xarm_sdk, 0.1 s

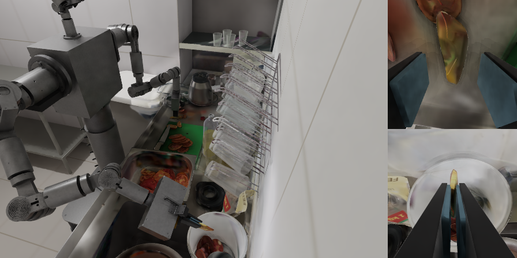R 633 -443 242, 85 7 -52, -3 -98 -18, 3. L 287 352 45, -6 0 -100, 25 -97 -1, 43. Camera 726 -793 888, -21 75 -63, 96 27 0
right.set_servo_cartesian([633.1, -442.7, 241.5, -161.2, -56.5, -17.5])
right.set_gripper_position(33)
left.set_servo_cartesian([287.2, 352.0, 44.6, -179.4, 3.3, 14.4])
left.set_gripper_position(446)

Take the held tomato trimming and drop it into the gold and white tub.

right.set_servo_cartesian([637.7, -442.2, 233.7, -161.6, -56.4, -17.3])
right.set_gripper_position(0)
left.set_servo_cartesian([286.7, 351.3, 38.6, -179.5, 3.2, 14.0])
left.set_gripper_position(443)
